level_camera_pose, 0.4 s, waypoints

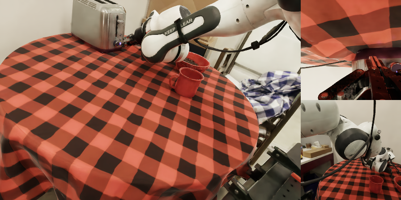R -45 311 852, -55 63 54, -70 0 -72, 0. Camera 349, 14 55 82, 97 -24 0
R489578463445563554430500428000

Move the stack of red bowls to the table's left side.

R495572457444563554431500428000
